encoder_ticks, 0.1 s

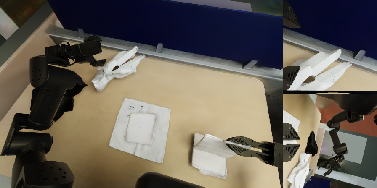R joints 26 -42 -26 -110 -48 -11 95, 285 -242 245, 1 100 -4, 97 0 23, 9. L joints -21 51 2 -114 -29 32 -69, 583 390 255, 78 -9 -62, -61 -32 -72, 86. Camera 143 65 767, 43 12 -89, 26 -97 0
2348,1568,1748,798,1499,1925,3124,9,1805,2627,2069,754,1718,2416,1268,86

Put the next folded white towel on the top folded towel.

2298,1564,1838,780,1520,1934,3072,0,1805,2627,2069,754,1718,2416,1268,86
